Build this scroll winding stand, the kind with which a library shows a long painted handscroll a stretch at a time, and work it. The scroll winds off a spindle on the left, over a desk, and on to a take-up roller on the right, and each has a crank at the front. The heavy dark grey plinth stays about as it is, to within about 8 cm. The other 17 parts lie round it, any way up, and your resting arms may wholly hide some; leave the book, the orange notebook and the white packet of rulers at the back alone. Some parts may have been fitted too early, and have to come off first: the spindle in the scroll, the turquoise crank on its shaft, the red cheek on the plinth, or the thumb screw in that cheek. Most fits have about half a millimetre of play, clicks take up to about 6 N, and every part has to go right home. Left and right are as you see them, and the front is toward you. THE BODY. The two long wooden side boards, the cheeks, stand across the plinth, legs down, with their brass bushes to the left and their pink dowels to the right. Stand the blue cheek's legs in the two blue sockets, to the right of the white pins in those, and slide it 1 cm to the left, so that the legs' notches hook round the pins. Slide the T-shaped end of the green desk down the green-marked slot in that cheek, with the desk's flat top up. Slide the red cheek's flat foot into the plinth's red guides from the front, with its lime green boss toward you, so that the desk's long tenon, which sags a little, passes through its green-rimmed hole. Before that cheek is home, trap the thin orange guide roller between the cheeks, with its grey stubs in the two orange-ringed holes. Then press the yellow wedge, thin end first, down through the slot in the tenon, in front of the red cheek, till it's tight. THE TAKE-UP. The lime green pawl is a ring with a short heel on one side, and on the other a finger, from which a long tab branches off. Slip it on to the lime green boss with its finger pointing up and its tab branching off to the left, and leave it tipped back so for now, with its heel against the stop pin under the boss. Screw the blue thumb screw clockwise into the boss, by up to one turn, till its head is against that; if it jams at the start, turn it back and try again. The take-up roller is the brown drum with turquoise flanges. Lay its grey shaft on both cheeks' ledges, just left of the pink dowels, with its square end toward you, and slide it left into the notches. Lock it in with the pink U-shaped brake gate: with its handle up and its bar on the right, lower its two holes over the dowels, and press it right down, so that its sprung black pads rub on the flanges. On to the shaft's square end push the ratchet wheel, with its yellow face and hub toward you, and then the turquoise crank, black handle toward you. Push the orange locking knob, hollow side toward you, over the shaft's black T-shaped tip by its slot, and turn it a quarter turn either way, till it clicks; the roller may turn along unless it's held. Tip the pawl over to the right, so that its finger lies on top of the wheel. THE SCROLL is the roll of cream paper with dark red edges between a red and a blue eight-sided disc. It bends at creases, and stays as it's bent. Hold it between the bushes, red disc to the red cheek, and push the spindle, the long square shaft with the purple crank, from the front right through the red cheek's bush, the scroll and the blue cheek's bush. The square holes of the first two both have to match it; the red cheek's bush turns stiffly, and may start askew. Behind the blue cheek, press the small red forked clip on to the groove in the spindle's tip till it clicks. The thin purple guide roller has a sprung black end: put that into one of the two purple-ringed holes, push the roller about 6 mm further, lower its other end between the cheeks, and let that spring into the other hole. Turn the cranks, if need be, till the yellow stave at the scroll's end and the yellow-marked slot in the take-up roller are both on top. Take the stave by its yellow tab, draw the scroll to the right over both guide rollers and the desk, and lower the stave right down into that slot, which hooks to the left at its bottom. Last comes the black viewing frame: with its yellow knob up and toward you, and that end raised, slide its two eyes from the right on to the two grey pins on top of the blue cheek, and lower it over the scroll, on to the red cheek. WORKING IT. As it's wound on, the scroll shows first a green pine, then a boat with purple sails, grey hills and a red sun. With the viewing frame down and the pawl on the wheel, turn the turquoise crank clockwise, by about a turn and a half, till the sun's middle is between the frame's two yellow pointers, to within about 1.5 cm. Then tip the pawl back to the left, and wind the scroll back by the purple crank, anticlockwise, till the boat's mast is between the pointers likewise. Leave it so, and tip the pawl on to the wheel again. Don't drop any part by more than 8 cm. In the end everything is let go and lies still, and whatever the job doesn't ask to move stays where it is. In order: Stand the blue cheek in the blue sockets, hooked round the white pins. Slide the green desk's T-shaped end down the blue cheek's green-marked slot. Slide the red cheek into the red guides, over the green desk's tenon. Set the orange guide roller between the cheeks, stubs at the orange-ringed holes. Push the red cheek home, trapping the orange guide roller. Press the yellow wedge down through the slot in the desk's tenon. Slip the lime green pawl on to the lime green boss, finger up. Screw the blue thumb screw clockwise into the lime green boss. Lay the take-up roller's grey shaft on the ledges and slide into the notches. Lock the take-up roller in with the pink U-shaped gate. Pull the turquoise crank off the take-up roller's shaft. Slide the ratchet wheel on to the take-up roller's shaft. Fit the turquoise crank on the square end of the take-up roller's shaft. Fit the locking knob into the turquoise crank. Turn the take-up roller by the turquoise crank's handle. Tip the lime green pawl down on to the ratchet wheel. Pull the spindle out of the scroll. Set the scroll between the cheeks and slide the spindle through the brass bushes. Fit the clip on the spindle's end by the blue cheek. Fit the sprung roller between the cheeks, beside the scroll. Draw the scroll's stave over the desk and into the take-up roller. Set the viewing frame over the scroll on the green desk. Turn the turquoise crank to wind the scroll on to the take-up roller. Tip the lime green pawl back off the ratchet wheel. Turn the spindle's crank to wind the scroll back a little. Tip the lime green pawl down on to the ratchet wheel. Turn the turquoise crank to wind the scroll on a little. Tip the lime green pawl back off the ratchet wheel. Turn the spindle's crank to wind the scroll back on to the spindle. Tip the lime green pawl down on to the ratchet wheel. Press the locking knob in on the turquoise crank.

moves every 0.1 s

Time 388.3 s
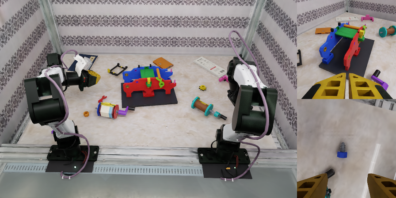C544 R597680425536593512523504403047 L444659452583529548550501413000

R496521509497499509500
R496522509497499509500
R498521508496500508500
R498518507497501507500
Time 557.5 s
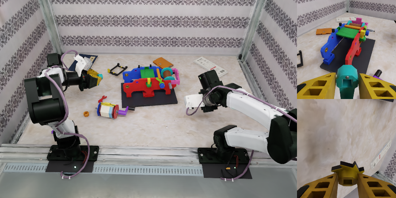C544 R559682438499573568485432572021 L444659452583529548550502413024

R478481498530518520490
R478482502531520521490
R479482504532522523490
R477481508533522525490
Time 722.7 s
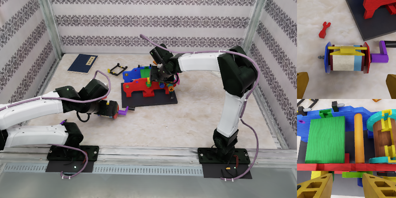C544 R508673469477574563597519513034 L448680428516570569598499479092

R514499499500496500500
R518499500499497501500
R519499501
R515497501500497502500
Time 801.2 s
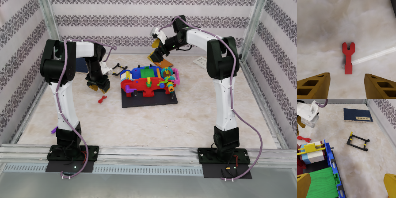C544 R499654496417552522519490598088 L438691464504600506592499460038

R495513504493484503500 L495506483494499505500
R496515503493487503500 L496505485495499504500
R497516501492488504500 L497503490497499502500
R497515500492489504500 L498501495
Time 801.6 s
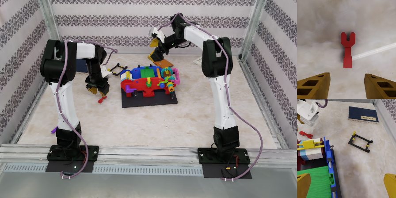C544 R498656499417554514510490599088 L437693460501600501592500461038

R497513502492490504500
R497513502492491504500 L500498501
R498513501492492505500 L500498501
R498513498492493505500 L500498501
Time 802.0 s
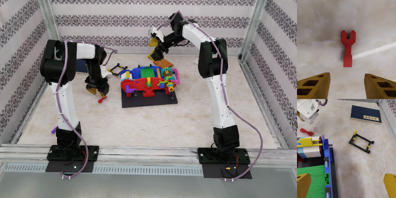C544 R497657501417555509505490599088 L437693460500600500592500462038

R498512497492494506500 L500498501
R498509497492495506500 L500498501
R498508498493496506500 L500498501
R498507498493496506500 L500498501
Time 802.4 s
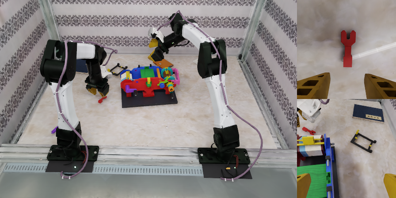C544 R498658500417556507503491600088 L437693460500600500592500462038

R498508499493497506500 L500498501
R498507498494497506500 L500498501
R498504497495497505500 L501498501
R497499496497498504500 L501498501
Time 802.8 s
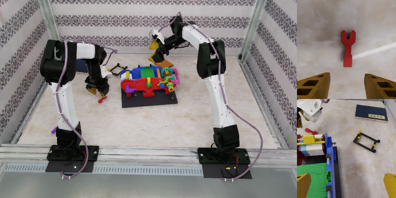C544 R498660501415553503501496600088 L437693460500600501592500462038

R497497497499498503500 L501498501
R498497499
R499498500
hold
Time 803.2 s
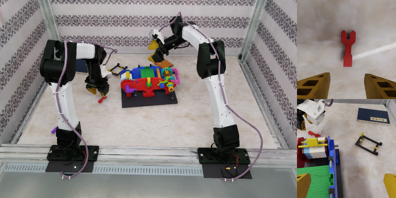C544 R497660500414551501500497600088 L437693460500600501592500462038

hold
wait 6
L501510505502500500500
L502517509504501499500
L503523512505501499500
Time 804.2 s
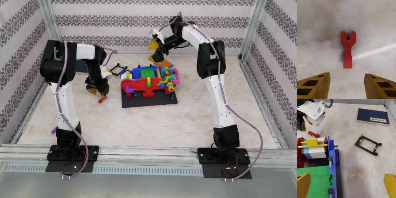C544 R497659500414551501500497600088 L437695460501600502592500462038

L504524515506501499500
L504520515505501499500
L502519509502500500500
L501519502499500500500
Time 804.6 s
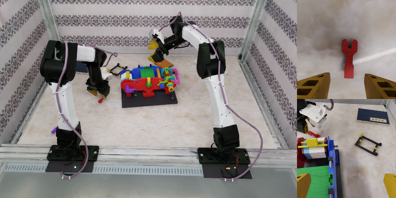C544 R497659500414551501500497600088 L437697462501600506592501462038

L500519497497500501500
L499520495496500501500
L499519495495500501500
L499519494495501501500
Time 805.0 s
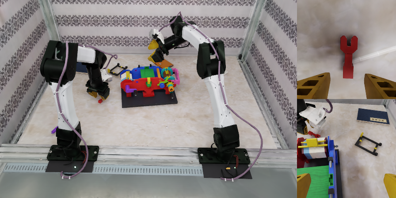C544 R497659500414551501500497600088 L437699460501600504592501462038

L499518495495501501500
L500516497497500501500
L500515499
L500514499
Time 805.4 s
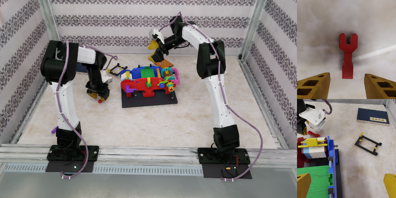C544 R497660500414551502500497600088 L437700459501600503592500462038

L501513500
L501513501
L500511501
L501507501
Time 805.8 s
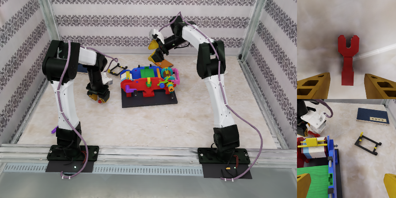C544 R497660500414551502500497600088 L437703459500600501592500462038

L501502501
hold
hold
hold
hold
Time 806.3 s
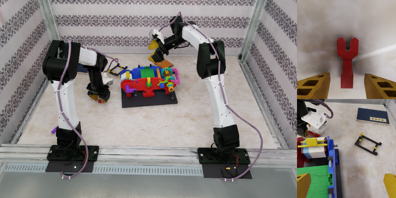C544 R497660500414551502500497600088 L437703460500600501592500461038

L499500499499500500461
L499500499499500500461
L499500499499500500484
L499500499499500500488
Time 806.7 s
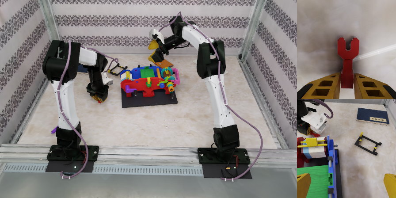C544 R497660500414551502500497600088 L437703460500600501592500461013

L499500499499500500488
L499500499499500500488
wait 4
L500497500500503500490
L499494500500507500490
L498494500500514500490
L497494499500519501490
L496493500501523500490
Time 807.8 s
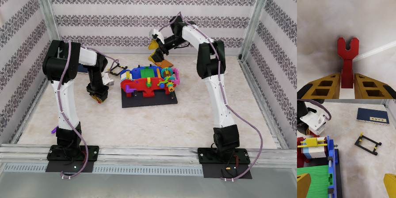C544 R497660500414551502500497600088 L437703459500600501587501451013

L495493500501524500490
L495493499500526500490
L495493499500526500490
L495492498501527500490
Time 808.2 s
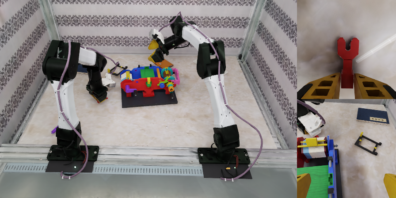C544 R497660500414551502500497600088 L436703460500600501573501432013

L494492498501526500490
L494493497501528500490
L493493497501529500490
L493493496501530500490
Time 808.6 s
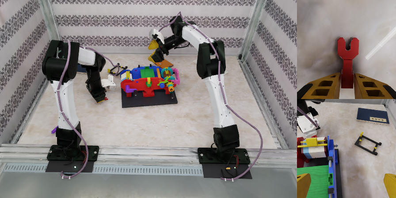C544 R497660500414551502500497600088 L435703460500600501554501416013

L493493496501531500490
L493493495501531500490
L493494494501531500490
L493496494501529500490
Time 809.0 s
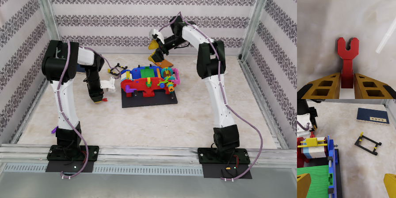C544 R497660500414551502500497600088 L433703460500600501528501404013

L493498494501527500490
L494499494501519500490
L495500494500512500490
L496500493500507500490
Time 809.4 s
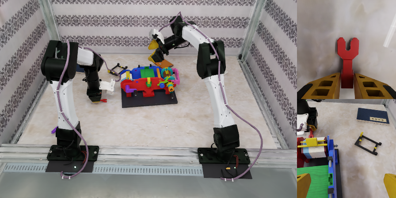C544 R497660500414551502500497600088 L433703461500600502511502401013

L496500492499504500490
L496500492
L496500492
L496499492
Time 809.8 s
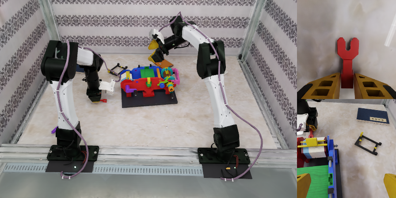C544 R497660500414551502500497600088 L433703460500600502509502400013

L496499492
L497499493
L498499495
L499499497
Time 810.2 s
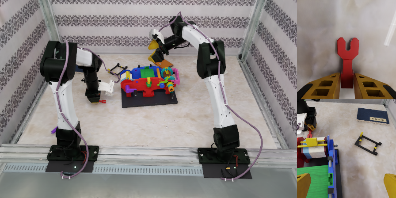C544 R497660500414551502500497600088 L432703459500600502508502400013

L500499498
L500499498
hold
hold
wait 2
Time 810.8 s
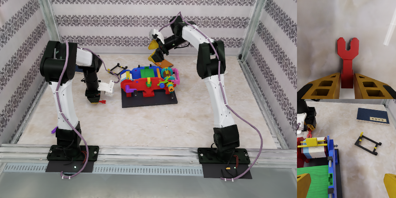C544 R497660500414551502500497600088 L432703459500600501508501400013

hold
L500499501500500500524
L500499501501500500524
L500499502501500499519
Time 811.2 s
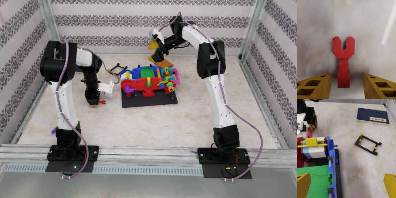C544 R497660500414551502500497600088 L432703457500600499508499400035

L501499506
L501498508503500499500
L502498508503500499500
L502498508503500499500
L502498508503500499500
L502489507503500499500
L502479507504501499500
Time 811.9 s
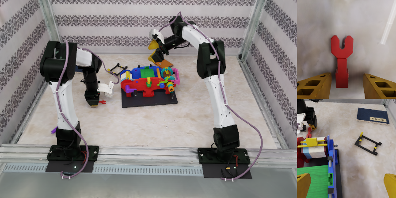C544 R497660500414551502500497600088 L431703457500600499508499400035

L502470507504501500500
L502465504
L501474500500477500500
L500486495498454499500
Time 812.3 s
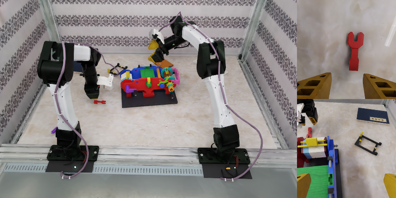C544 R497660500414551502500497600088 L432695460500600504516504401035

L500495493497435498500
L500496495497424498500
L500496497498419498500
L500496498498416498500
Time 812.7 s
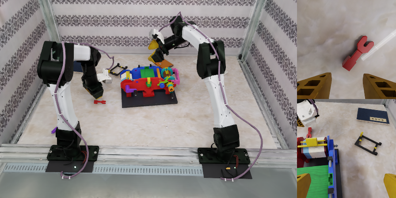C544 R497660500414551502500497600088 L432695459500600502574501432035

L501496499499415498500
L501496500499414498500
L501496501500413498500
L501496501500413498500
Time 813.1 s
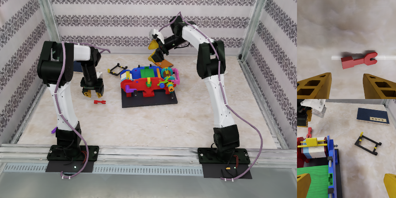C544 R497660500414551502500497600088 L431695458499600501600500505035

L500496501500413498500
L500496501500413498500
L499497501497429495500
L497497501495445491500
